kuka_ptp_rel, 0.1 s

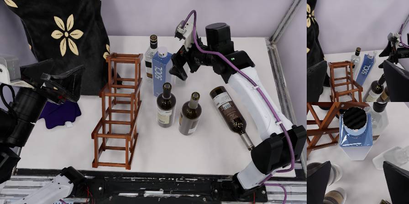R joints 21 96 97 -37 -30 -20, 393 -66 287, 46 73 -51, 84 -54 -1, 84. L joints -34 47 90 -33 -15 -10, 202 215 529, 93 -32 16, -35 -91 22, 84. Camera -120 -7 981, 45 3 -89, 2 -100 -2

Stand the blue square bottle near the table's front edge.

R: PTP_REL {A1 0.79, A2 1.39, A3 0.51, A4 0.92, A5 0.73, A6 0.35}
